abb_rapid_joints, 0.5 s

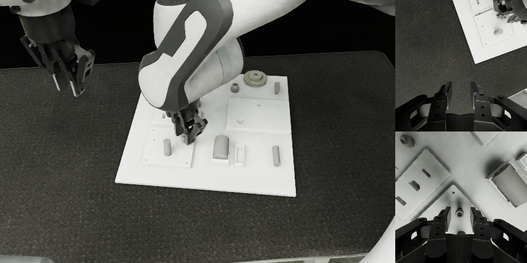R joints 14 23 13 -128 -9 150 44, 477 4 45, -1 0 -100, -82 -58 1, 30. L joints 4 -20 -10 -144 -4 125 -18, 420 200 257, 0 0 -100, -51 -86 0, 27. Camera -124 14 706, 67 -4 -74, -8 -100 -1
T_ROB_R: MoveAbsJ [14.5,23.3,12.8,-128.4,-9.4,150.0,44.0], vmax, fine, tool0;
T_ROB_R: g_MoveTo 29.8;
T_ROB_L: MoveAbsJ [4.0,-19.8,-10.5,-144.4,-4.3,124.9,-17.6], vmax, fine, tool0;
T_ROB_L: g_MoveTo 27.2;

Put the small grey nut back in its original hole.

T_ROB_R: MoveAbsJ [14.9,23.4,12.5,-128.4,-9.4,150.4,44.2], vmax, fine, tool0;
T_ROB_R: g_MoveTo 30.2;
